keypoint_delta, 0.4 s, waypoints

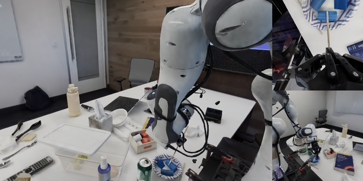R 234 512 638, 46 86 21, -51 6 86, 4. Camera 646, 1 34 94, 100 -3 0

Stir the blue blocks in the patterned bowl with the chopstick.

R546497551432527449433529439
